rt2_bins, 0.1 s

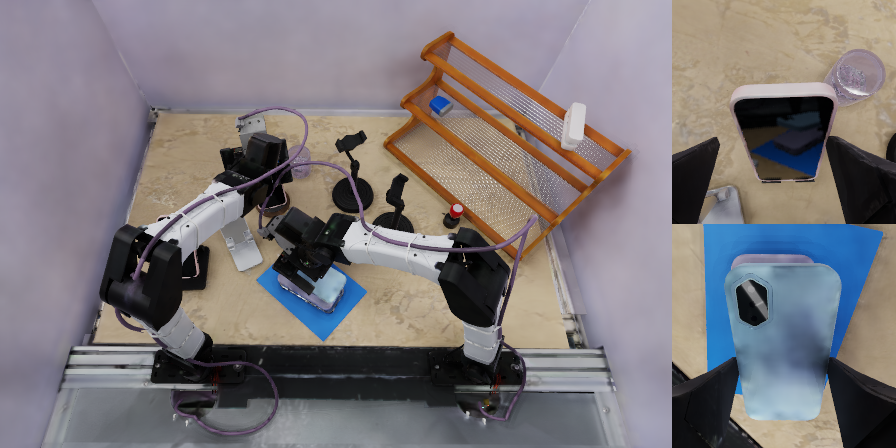R 199 62 75, 20 33 -92, 86 -52 0, 75. L 429 190 148, 80 18 -57, 23 -97 1, 89. Camera -152 11 957, 48 -1 -88, 0 -100 1

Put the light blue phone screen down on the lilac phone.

0 129 129 125 127 129 128 78 131 129 126 128 128 129 0
